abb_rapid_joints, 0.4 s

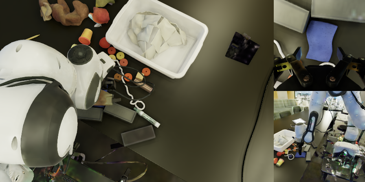R joints 19 38 0 -131 0 170 -9, 472 164 50, 0 1 -100, -47 88 0, 83. Camera 286 -114 1029, 25 14 -96, 48 -88 0
MoveAbsJ [19.3,38.4,-0.1,-131.0,0.0,170.1,-9.0], vmax, fine, tool0;
g_MoveTo 82.9;

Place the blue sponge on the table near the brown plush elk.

MoveAbsJ [19.6,43.2,-0.4,-127.6,-0.1,171.3,-8.9], vmax, fine, tool0;
g_MoveTo 82.6;
